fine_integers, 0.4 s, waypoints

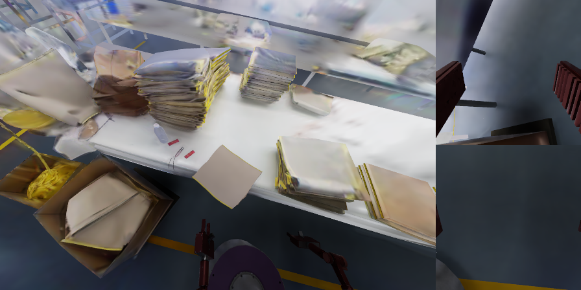R 385 -391 -357, 25 0 -97, 1 -100 0, 92. L 403 343 -112, 91 9 -41, -32 -48 -82, 61. Base. Camera 457 360 817, 50 -3 -87, 11 -99 9
38476,-39148,-35732,-31142,-228,-3993,9200,40283,34267,-11196,-19405,10772,-11796,6127,0,0,0

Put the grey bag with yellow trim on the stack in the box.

38491,-39145,-35733,-31142,-232,-3992,9200,44975,34227,-4420,-14588,12861,-13341,6020,-20,30,5
